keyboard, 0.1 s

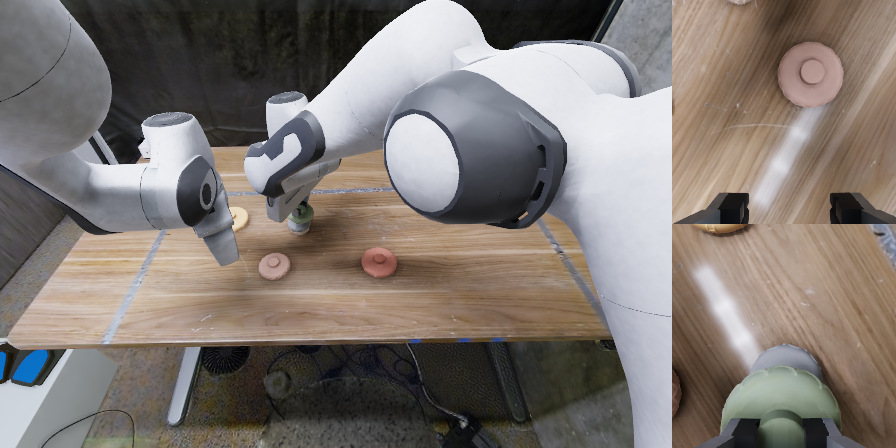R -98 541 582, 0 100 0, 48 0 88, 21. L -251 506 435, 0 100 0, 52 0 -85, 42. Camera 629, -1 72 69, 100 1 0

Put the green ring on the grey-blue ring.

R> x21
